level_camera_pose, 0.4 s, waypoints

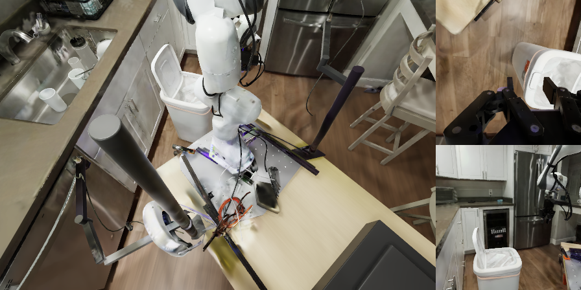R 91 775 884, -14 99 3, -99 -14 7, 46. Camera 765, 0 87 49, 100 0 0
R523694471486599503401486507046

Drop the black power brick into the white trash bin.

R542667436498600503420496560072
